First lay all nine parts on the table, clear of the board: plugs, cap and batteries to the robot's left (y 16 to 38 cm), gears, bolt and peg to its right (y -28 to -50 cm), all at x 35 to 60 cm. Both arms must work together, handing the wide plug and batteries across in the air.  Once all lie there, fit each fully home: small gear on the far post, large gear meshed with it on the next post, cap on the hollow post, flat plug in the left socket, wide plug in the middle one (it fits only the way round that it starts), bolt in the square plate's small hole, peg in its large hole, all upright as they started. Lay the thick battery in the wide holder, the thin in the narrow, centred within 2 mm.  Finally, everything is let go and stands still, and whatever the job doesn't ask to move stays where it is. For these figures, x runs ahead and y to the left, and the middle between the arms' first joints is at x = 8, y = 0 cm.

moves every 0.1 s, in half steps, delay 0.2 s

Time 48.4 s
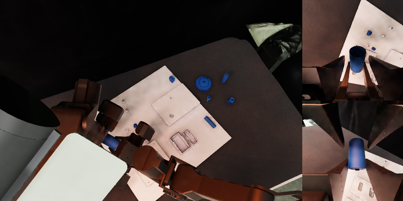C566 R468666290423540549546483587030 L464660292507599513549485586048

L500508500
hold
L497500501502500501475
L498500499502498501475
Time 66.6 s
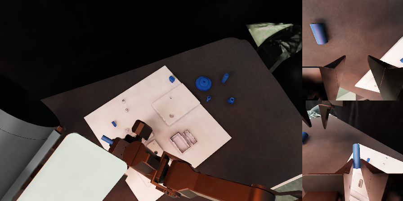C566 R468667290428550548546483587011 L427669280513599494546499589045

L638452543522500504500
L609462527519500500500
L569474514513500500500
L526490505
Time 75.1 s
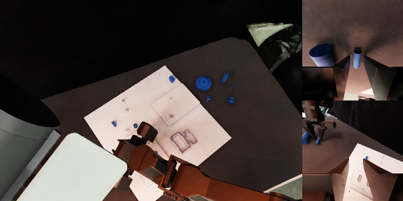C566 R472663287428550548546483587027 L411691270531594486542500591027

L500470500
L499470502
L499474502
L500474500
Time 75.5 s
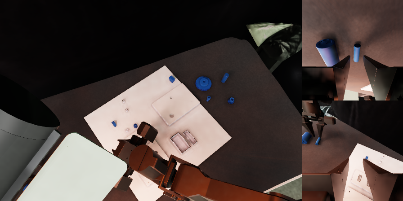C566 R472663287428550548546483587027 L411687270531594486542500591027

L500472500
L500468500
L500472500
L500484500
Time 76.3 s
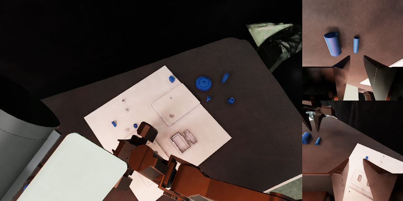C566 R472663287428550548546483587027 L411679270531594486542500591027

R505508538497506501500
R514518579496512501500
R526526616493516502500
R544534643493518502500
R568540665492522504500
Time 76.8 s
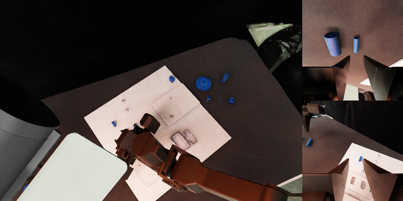C566 R474665298430550551551485585027 L411679270531594486542499591027

R590544670494524506500
R609548665494524506500
R624548653495522507500
R627544631497520508500
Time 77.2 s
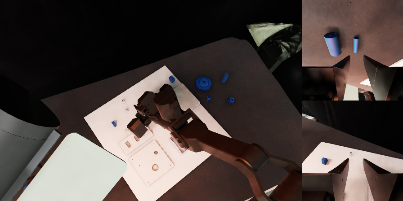C566 R488674330437551559564492576027 L411679270531594486542499591027

R622540605497518508500
R597532573498514506500
R562518541499508502500
R522508516
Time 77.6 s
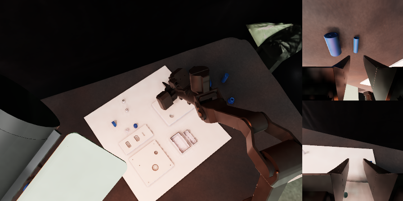C566 R513682355444550566575497566027 L411679270531594486542499591027

R503504503
hold
hold
hold
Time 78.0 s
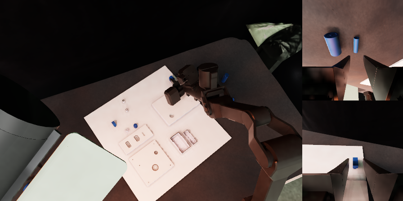C566 R518684358445550567576498565027 L411679270531594486542499591027

R500508500
R500514500
R498516499
R500516500
R499516497
R501512498
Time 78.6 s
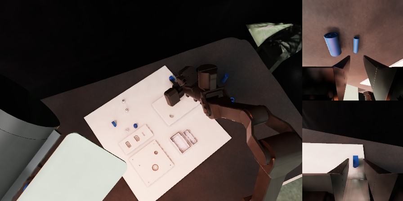C566 R518686358445550567576498565027 L411679270531594486542499591027

R500510500
R500506500
R500508500
R500510500
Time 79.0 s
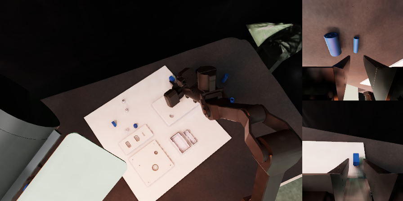C566 R518688358445550567576498565027 L411679270531594486542499591027

R500508500
R500506500
hold
R500500500502500501479
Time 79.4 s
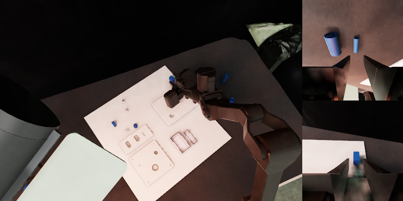C566 R518690358445550567576498565027 L411679270531594486542499591027

R501500498500500500479
R501502498500500500490
hold
hold
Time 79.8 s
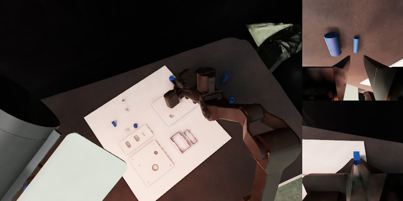C566 R518690358445549567576498565009 L411679270531594486542499591027

hold
R500498500
R500494500
R500486500
R500478500
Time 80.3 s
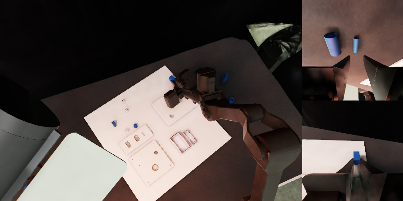C566 R518690358445549567576498565009 L411679270531594486542499591027

R500484500
R499490502
hold
hold
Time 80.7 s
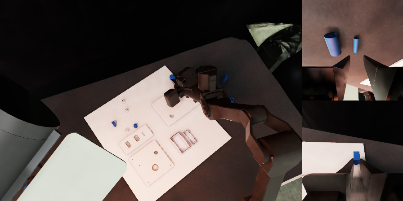C566 R518687358445550567576498565009 L411679270531594486542499591027

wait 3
R489496494
R459490477506494500500
R419480447513486500500
R387470419516482502500
R371462392520478503500
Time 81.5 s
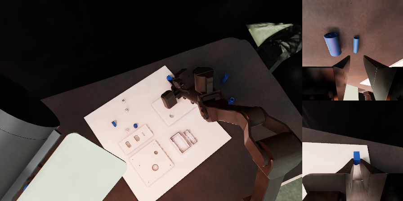C566 R512686355443548567574495567009 L411679270531594486542499591027

R365454368523476506500
R372450348522474510500
R389448337521474514500
R411450334518474515500
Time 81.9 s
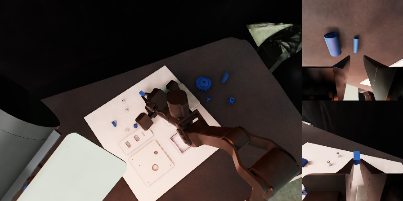C566 R486678332431536563563487577009 L411679270531594486542499591027

R437454345515478516500
R457460366511482517500
R476474396506486513500
R488482438504490508500
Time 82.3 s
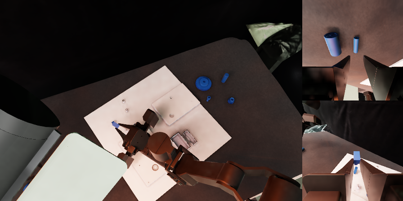C566 R469668301418521553550483585009 L411679270531594486542499591027

R496494475
hold
hold
hold
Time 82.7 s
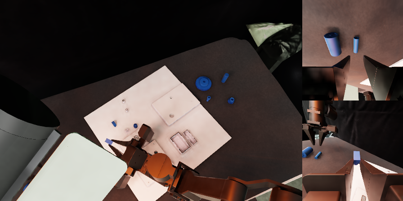C566 R467664290414516549546483587009 L411679270531594486542499591027

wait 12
L509496510499502502500
L533484531503502510500
L569464557508504518500
L605448574515504523500
L632438577521504525500
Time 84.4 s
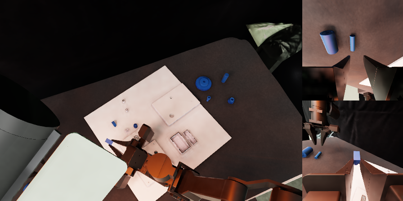C566 R467664290414516549546483587009 L415677273527595486543501590027

L651430571526504522500
L659428555528504516500
L647432534528502510500
L617444519522498504500
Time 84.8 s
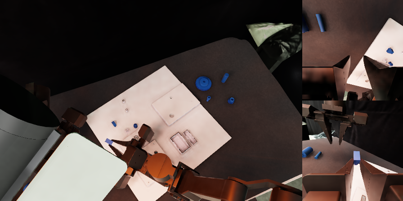C566 R467664290414516549546483587009 L442664287511599499547495588027

L574464507515498501500
L528484504506500500500
L506496500
hold
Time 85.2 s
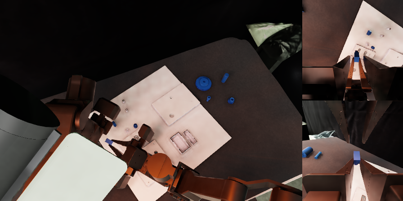C566 R467664290414516549546483587009 L463655291508599512547485587027

hold
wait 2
L502508501
L506518500
L511522500
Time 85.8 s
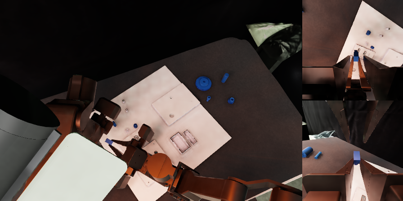C566 R467664290414516549546483587009 L463655291508599513547485587027

L509522499
L504514499
L502508501
L501508503
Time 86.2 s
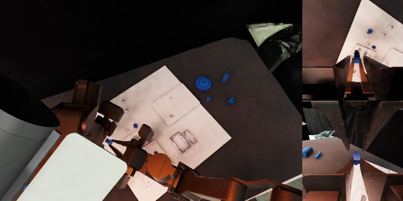C566 R467664290414516549546483587009 L464659291508599513548485587027

L502512501
L502514501
L502508501
hold
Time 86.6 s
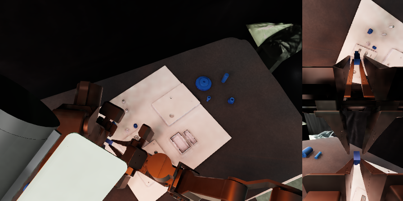C566 R467664290414516549546483587009 L465660291508599513548485587027

L500500500500498500479
L500502500500498500479
L500502500500498500491
hold
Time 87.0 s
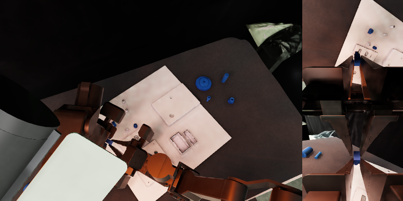C566 R467664290414516549546483587009 L465661291508599513547485587012

hold
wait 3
R500500500500500500517
R499500502500500500517
R500500500500500500513
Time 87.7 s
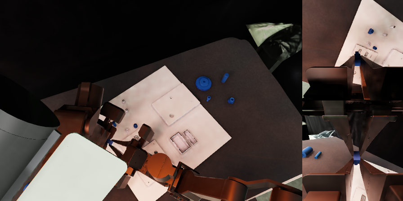C566 R467664290414516549546483587011 L465661291508599513547485587009

hold
hold
hold
hold
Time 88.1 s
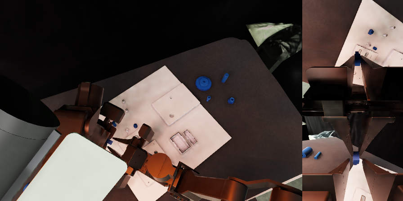C566 R467664290414516549547483587025 L464661291507599513547485587009

hold
R505498498
R510500495
R511500493
R510500495
R508498496
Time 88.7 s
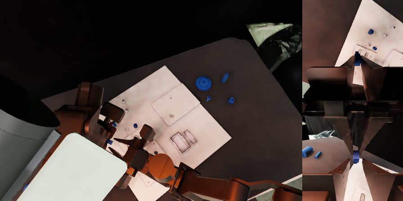C566 R468664289414516549546483587025 L465661291507599513547485587009

R505498498500500500507 L500496500
R505498498500500500507 L497492501
R506498496 L496492501
R506496496 L496492499
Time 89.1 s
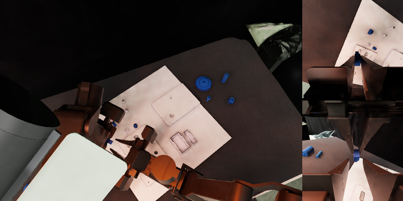C566 R469664288414516549546483587029 L465661291507599513547485587009

R505498498 L496490499
L498494499
R504500499 L498494499
R505496498 L498494499
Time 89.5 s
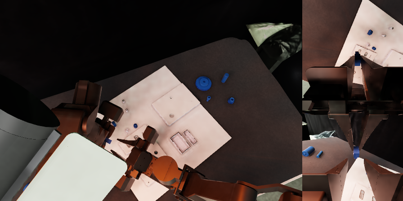C566 R470663288414516549546483587032 L464659291507599513546485587009

R506498496 L496492501
R506496496 L496492501
R505496498 L498494499
R503498499 L500494500
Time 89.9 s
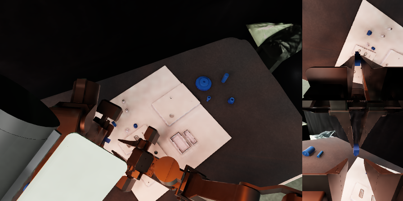C566 R471663287414516549546483587032 L463658291507599513546485587009

hold
hold
hold
hold
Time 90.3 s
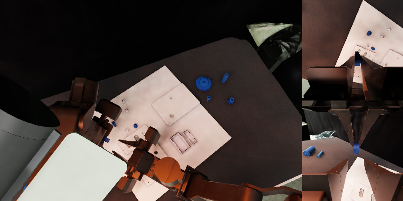C566 R471662287414516549546483587032 L463657291507599513546485587009

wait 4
L482514498496502499500
L436552490483500494500
L387598472469498487500
L359624449461498478500
L362622429464496470500
L388600428475494468500
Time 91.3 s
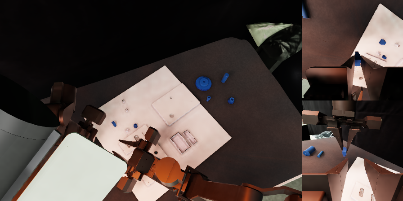C566 R471662287414516549546483587032 L448670288514599499545494589009

L432562446485494476500
L477526477495500490500
L497506497
hold
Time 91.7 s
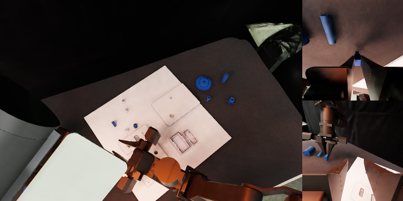C566 R471662287414516549546483587032 L428687276532594486542500591009

hold
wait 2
L500508500
L502516501
L499514502
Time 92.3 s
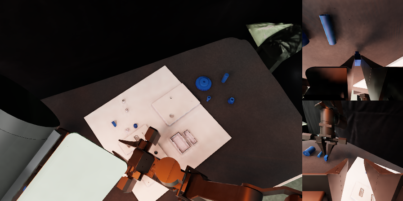C566 R471662287414516549546483587032 L428687276532594485542500591009

L500510500
L498506499
L500506500
hold
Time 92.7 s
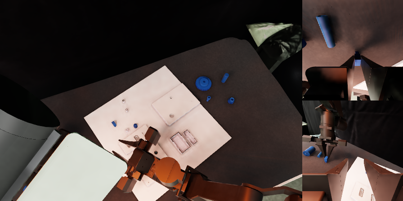C566 R471662287414516549546483587032 L428689276532594485542500591009

hold
L501502498498498499517
L501502498498498499517
L500500500500500500512
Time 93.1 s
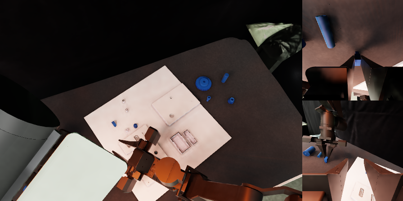C566 R471662287414516549546483587032 L428690276532594486542500591011

hold
hold
hold
hold
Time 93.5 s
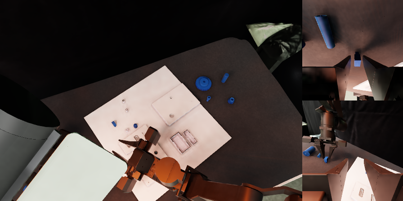C566 R471662287414516549546483587032 L428690276532594485542500591024

L500492500
L500488500
L500484500
L500482500
L500476500
L500472500
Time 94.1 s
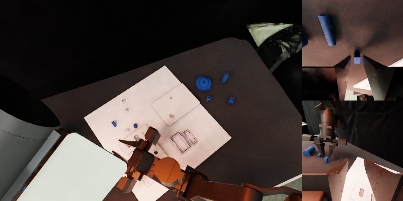C566 R471662287414516549546483587032 L428688276532594485542500591024

L500470500
L500476500
L500488500
hold
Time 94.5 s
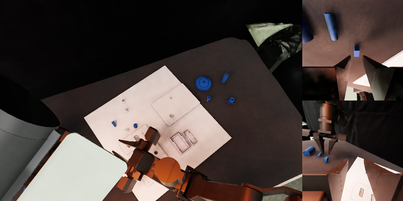C566 R471662287414516549546483587032 L428683276532594485542500591024

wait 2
R504502508500502500500
R511508529497508497500
R525518560493518491500
R541526587488524485500
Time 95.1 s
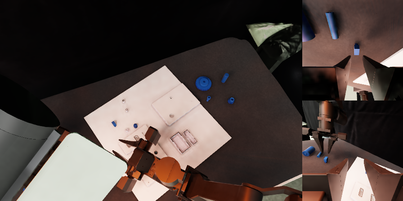C566 R472663288415516550547483586032 L428682276532594485542500591024

R561534609483532481500
R582540625480538480500
R604542631475542480500
R628544629471546481500
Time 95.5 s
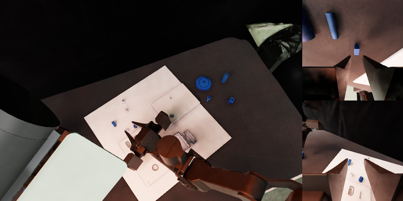C566 R482668306428530563561484578032 L428682276532594485542500591024

R649544617468550482500
R667542603466552483500
R680536586464552487500
R682534561463552491500
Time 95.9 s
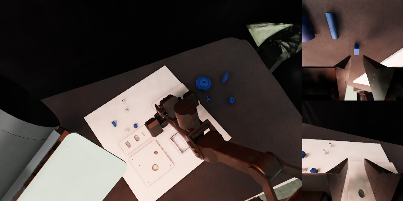C566 R509677331456552573582489557032 L428682276532594485542500591024

R679528539463550495500
R670522519465548498500
R653516500468542499500
R631512490474538501500
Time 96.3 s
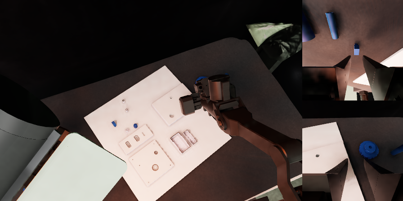C566 R545683342485572568596494526032 L428682276532594486542500591024

R605508485478532503500
R576504485484522503500
R545502488490512503500
R517500495497506501500
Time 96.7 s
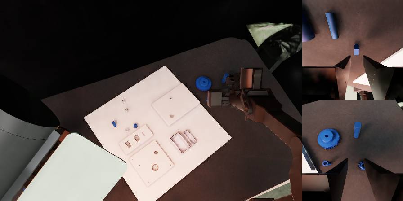C566 R570685340501583556600498502032 L428682276532594486542500591024

hold
hold
hold
hold
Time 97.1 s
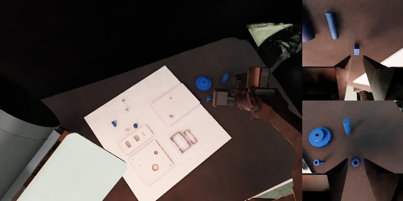C566 R573685339502584554600499499032 L428682276532594485542500591024

L501504509502504505500
L512514532508516520500
L529524561515530535500
L549524594527538550500
L571514617537542558500
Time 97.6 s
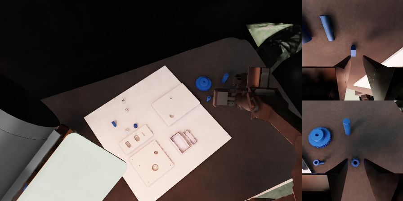C566 R573685339502584554600499499032 L430683279523596486549501587024

L592500622545540559500
L611484616549536552500
L615470599551528542500
L602468571543520528500
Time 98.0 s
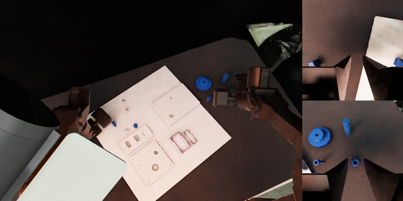C566 R573685339502584554600499498032 L446686301485598512571503570024

L566476541526512516500
L526490516511504506500
L503498503
hold
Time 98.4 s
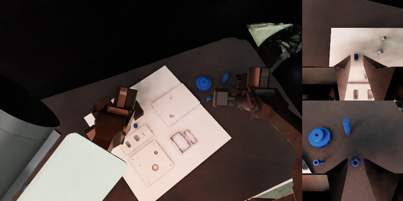C566 R573685339502584554600499498032 L464681314471588538580500560024

hold
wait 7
L502508501
L500518500
L498524499
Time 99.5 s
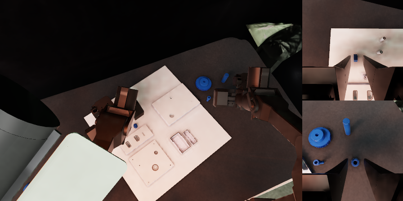C566 R573685339502584554600499498032 L464681314471588538580500560024

L497524501
L497512501
L497512501
L500516500
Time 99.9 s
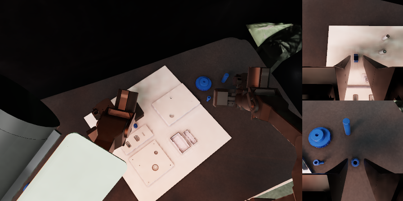C566 R573685339502584554600499498032 L463685314471588539580500560024

L500514500
L500514500
L500514500
L497510501
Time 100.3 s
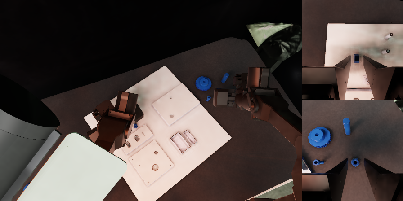C566 R573685339502584554600499498032 L463687314471588539580500560024

L500504500
L500500500500500500476
L498500499500500500476
L500500500500500500489
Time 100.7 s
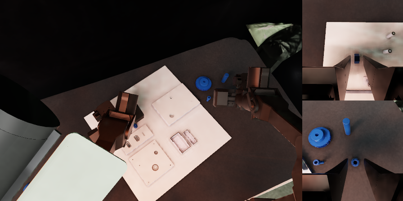C566 R573685339502584554600499498032 L463689314471588539580500560018

L498502499500500500494
L500500500500500500494
L500500500500500500494
L499496502
L498496499
L500484500
